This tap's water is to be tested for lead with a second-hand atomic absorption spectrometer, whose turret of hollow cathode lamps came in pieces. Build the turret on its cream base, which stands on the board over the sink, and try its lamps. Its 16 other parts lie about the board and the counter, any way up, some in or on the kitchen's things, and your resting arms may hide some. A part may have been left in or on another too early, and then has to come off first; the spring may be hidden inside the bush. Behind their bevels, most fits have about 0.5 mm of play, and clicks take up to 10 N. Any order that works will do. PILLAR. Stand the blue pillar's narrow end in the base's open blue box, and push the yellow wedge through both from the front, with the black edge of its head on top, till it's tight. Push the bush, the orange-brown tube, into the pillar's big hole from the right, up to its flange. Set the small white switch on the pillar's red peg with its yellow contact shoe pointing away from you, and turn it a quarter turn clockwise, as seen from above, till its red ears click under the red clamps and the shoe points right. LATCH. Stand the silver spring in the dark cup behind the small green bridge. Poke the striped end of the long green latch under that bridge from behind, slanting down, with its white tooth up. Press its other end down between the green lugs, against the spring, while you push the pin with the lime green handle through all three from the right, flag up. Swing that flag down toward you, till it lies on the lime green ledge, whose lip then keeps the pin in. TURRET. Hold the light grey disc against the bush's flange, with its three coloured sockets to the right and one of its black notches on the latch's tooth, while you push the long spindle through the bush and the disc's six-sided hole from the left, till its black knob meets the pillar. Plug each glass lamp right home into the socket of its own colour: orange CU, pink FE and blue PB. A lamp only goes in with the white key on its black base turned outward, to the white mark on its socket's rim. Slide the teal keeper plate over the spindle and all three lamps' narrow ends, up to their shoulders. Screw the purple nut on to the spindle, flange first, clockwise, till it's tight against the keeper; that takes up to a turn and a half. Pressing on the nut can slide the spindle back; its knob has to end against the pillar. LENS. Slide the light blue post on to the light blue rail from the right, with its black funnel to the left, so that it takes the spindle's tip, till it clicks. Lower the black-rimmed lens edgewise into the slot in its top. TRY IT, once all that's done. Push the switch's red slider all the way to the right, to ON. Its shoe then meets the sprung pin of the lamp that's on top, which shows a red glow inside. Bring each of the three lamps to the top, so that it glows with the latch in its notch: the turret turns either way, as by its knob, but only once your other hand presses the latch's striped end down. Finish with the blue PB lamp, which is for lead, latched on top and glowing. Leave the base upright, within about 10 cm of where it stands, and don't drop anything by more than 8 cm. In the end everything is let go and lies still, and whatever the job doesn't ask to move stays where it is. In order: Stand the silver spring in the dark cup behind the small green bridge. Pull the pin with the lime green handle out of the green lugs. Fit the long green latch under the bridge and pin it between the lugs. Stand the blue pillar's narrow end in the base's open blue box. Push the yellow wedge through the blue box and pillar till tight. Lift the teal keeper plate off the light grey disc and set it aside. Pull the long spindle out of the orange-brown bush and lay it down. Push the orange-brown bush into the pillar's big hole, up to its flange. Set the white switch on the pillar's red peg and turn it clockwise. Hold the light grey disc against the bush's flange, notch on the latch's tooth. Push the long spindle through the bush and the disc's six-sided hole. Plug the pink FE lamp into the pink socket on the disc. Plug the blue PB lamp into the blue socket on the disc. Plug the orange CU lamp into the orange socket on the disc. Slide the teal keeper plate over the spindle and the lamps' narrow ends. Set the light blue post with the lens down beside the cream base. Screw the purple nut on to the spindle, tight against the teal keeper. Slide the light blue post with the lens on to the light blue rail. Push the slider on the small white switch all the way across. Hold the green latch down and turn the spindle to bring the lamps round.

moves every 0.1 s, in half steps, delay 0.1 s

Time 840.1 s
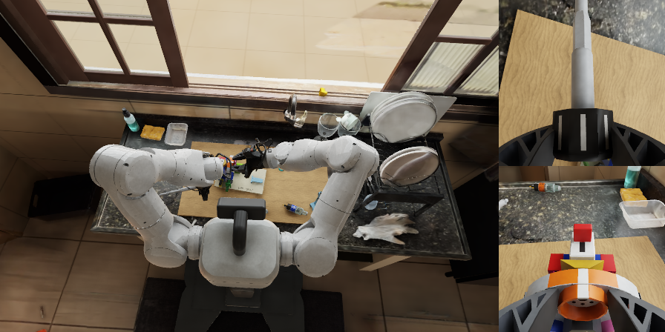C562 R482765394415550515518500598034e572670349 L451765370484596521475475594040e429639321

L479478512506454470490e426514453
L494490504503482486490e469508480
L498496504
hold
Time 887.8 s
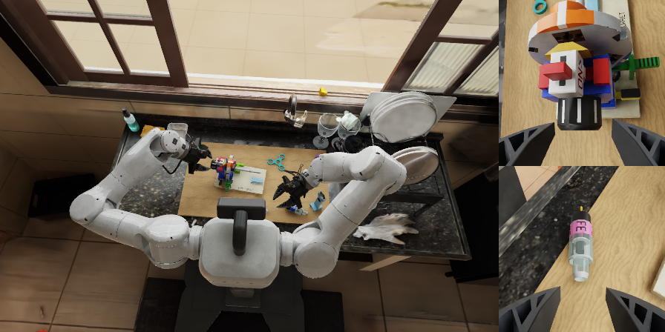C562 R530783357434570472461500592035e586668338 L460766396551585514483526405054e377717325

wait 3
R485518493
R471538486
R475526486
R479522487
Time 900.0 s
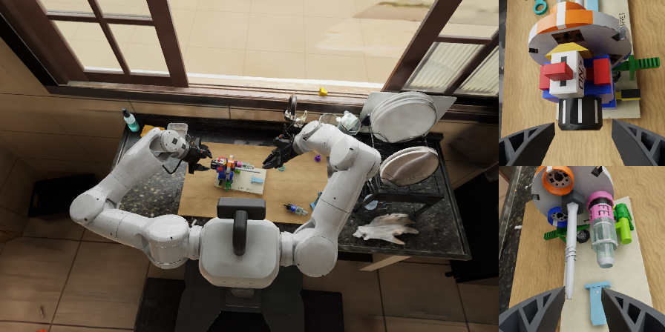C562 R518769393424563484516542589028e576672349 L460766396551585514483526405054e377717325

R542474447522506500500
R544478447522506498500
R544480445524506498500
R546482445524508498500
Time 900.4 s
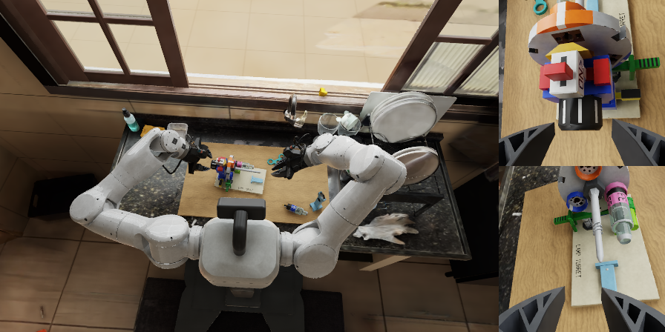C562 R526765383424565498519526595028e584662334 L460766396551585514483526405054e377717325

R544484445522506498500
R544486445522506498500
R544488445522506498500
R544490445524508496500
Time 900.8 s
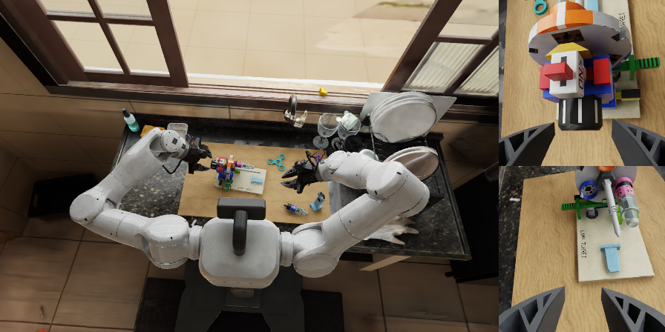C562 R536762372426566511522508597028e589655317 L460766396551585514483526405054e377717325

R546492445526508494500
R540494447522506494500
R542498449522508494500
R544500449526508492500
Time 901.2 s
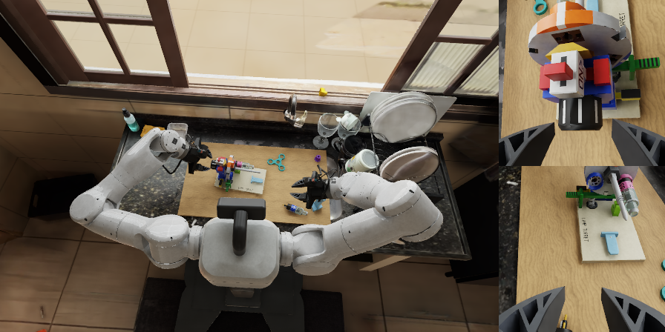C562 R545761361429566526526490596028e589650303 L460766396551585514483526405054e377717325

R537500455520508495500
R537502455522508494500
R543506451529508490500e507512407
R528504466520508495500e509516425
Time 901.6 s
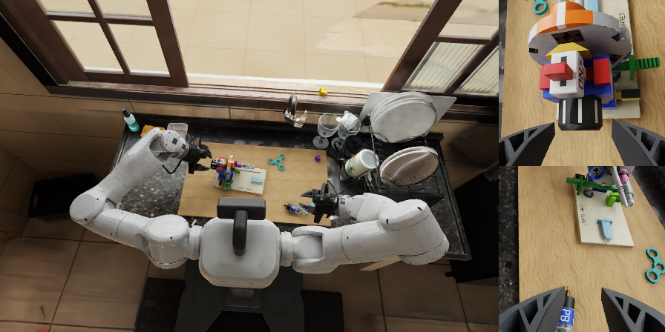C562 R553761351435564540527471592028e587648290 L460766396551585514483526405054e377717325

R522508474520510495500
R530514466529508488500
R526520466531510488500
R520524474531512488500
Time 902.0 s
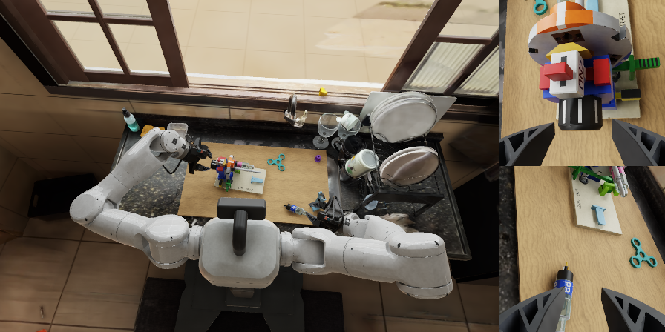C562 R560764344442561554527452584028e590652277 L460766396551585514483526405054e377717325

R509542485525512488500e544508605
R499566484515510489500e567534630
R489576485506504498500
R489568491
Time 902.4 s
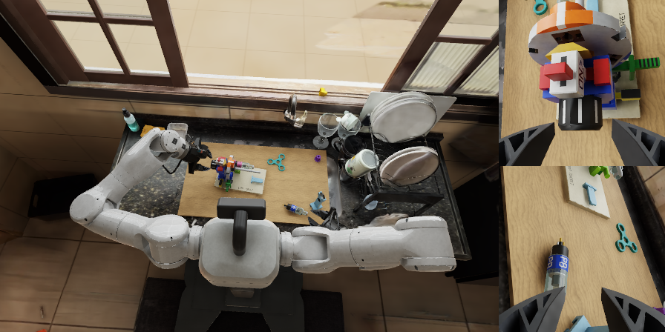C562 R562773342451555567527436572028e598658288 L460766396551585514483526405054e377717325

R498554498e545558539
R498544500e532546548
R498530498
R504520504
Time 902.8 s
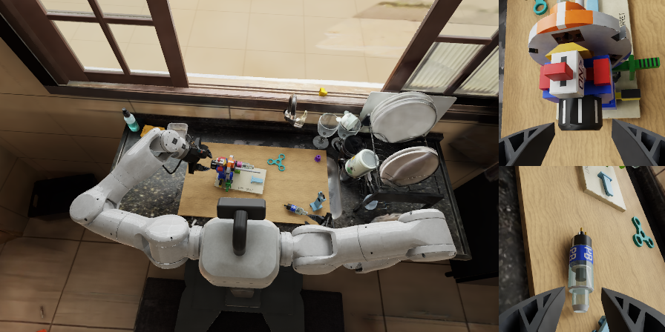C562 R562784341450555567528437572028e607669295 L460766396551585514483526405054e377717325

R511518507
R510516505e505514536
R508514503e503512546
R506514502
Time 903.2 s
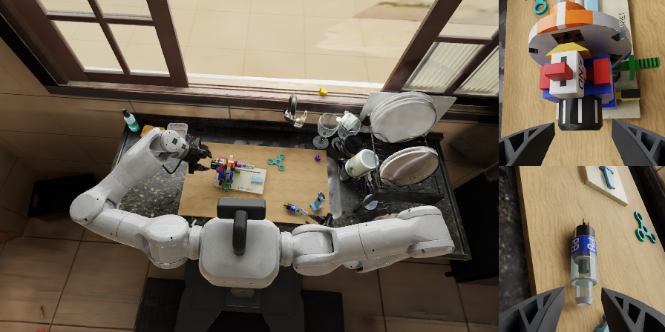C562 R564787342450554568528437572028e609673298 L460766396551585514483526405054e377717325

R508512503
R508512505
R506512504e502510526
R504506502e498506526
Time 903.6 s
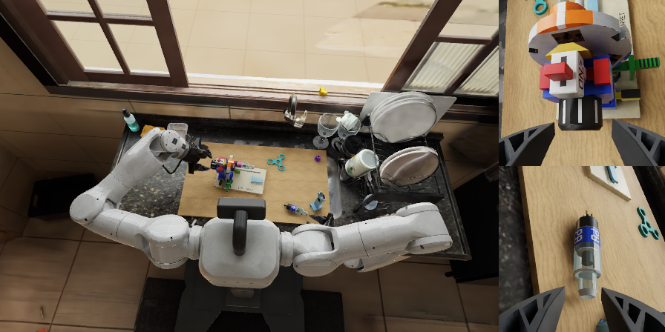C562 R565789343450555568528437572028e610675301 L460766396551585514483526405054e377717325

hold
hold
hold
Re502498472
Re506498441
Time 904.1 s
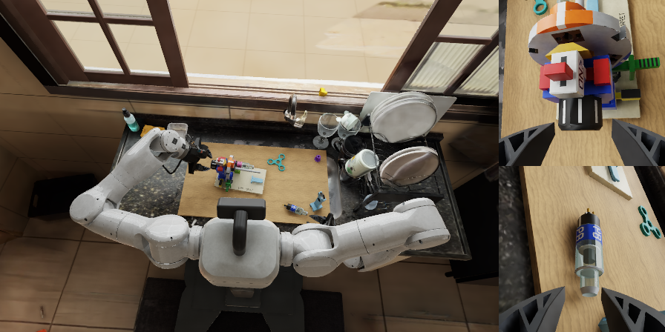C562 R565790343450555567528437572028e610676303 L460766396551585514483526405054e377717325

Re505502425
hold
R498502496
R495508490
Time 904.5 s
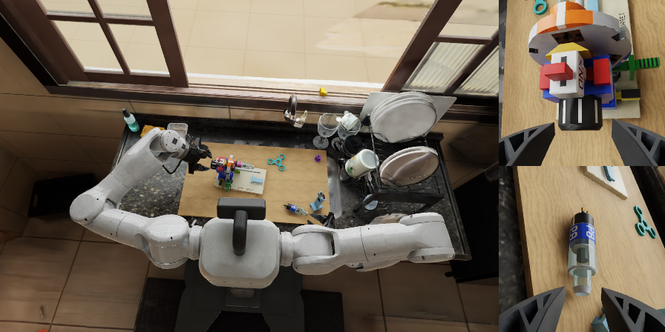C562 R566789344451554568528436571028e611676295 L460766396551585514483526405054e377717325

R496506494
R498504496
hold
hold
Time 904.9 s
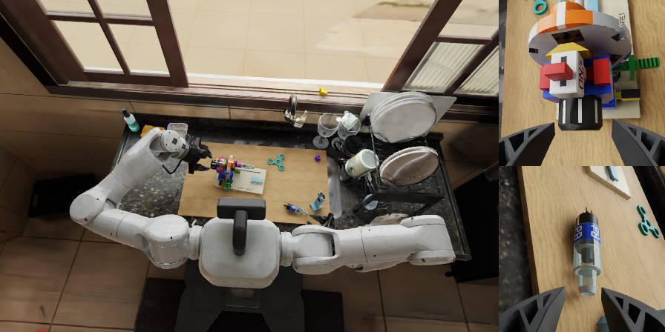C562 R566790343450554568528436572028e611676294 L460766396551585514483526405054e377717325

hold
hold
hold
hold
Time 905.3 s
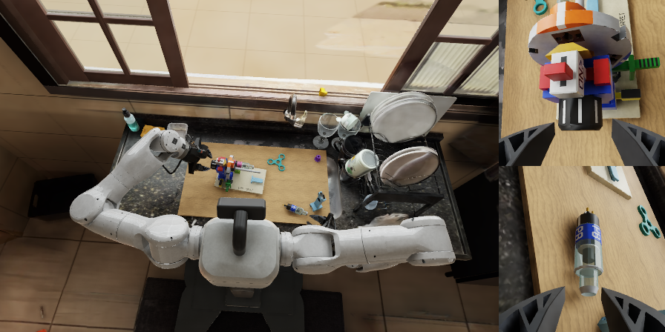C562 R565790343450555568528437572028e611677293 L460766396551585514483526405054e377717325

R497508516
R494516529498500500500
R494514532
R492512525e506514530
R491510519e505512536
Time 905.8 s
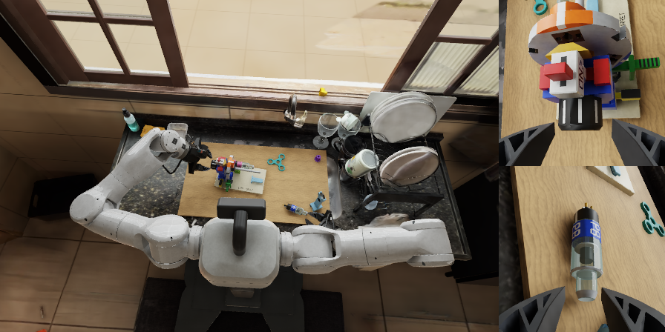C562 R565793348450555567528437573028e612679293 L460766396551585514483526405054e377717325

R489510511
R494506506
R494506506
R495508508
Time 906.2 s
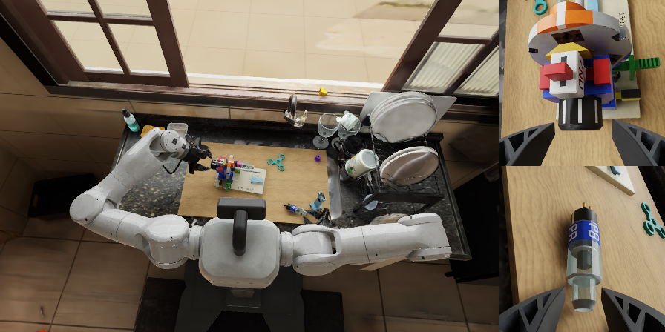C562 R563794350450555567528437573028e613682297 L460766396551585514483526405054e377717325

R493508511e503508514
R495508510e501508516
R496504506
R498502504500500500472
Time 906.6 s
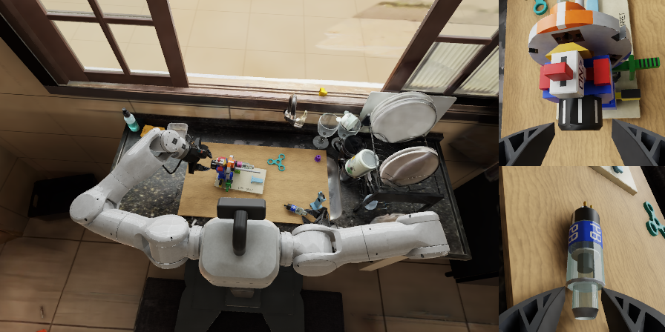C562 R562796351450555567528437573028e614683299 L460766396551585514483526405054e377717325

R500502500500500500472
R500502498500500500483
R500502498498500500483
R500502498498500500483
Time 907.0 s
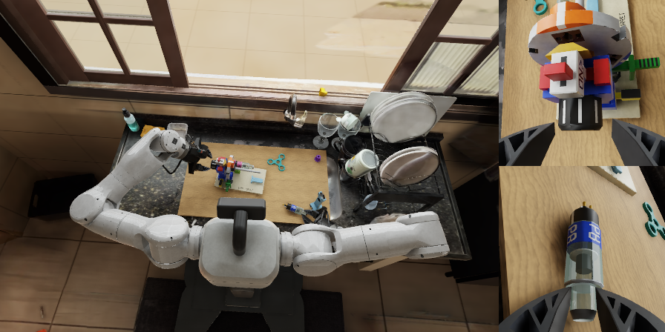C562 R562796352450555567528437572019e614684299 L460766396551585514483526405054e377717325

hold
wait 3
R494484494
R487466491
R483454493
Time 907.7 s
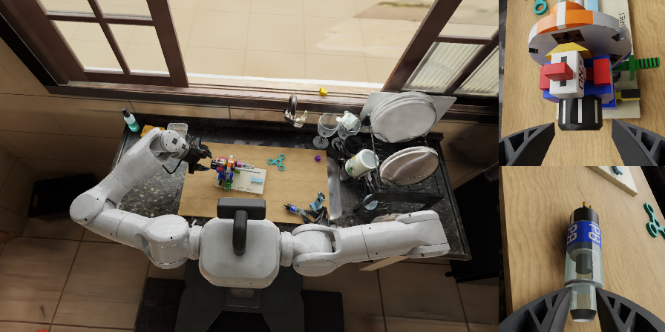C562 R561794351450556566528438573019e613682299 L460766396551585514483526405054e377717325

R486452495
R490470499
R496488500
R498496502
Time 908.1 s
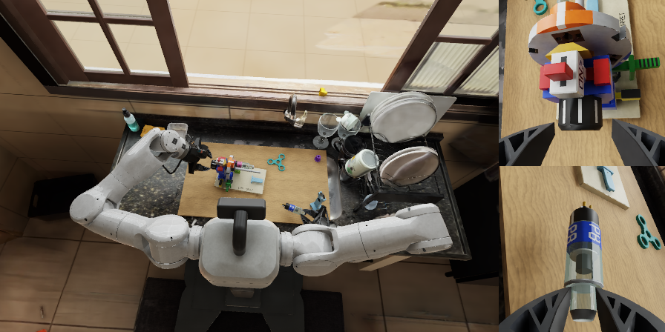C562 R559788349450556566528438573019e610674301 L460766396551585514483526405054e377717325

R500496504
R500494504
R498494504
R498496502
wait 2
